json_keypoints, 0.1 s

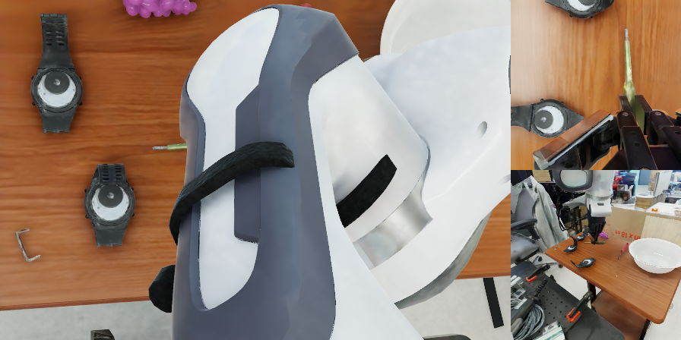R 548 26 71, 7 23 -97, 99 7 9, 12. Camera 445 198 719, 11 -27 -96, -3 -96 27
{"arm": {"points": [539.3, -1.7, 188.0, 532.4, 24.4, 70.0, 564.0, 26.7, 72.9]}}

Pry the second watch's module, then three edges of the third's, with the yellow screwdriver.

{"arm": {"points": [503.9, 46.1, 215.9, 508.4, 47.1, 95.5, 528.4, 49.2, 98.0]}}
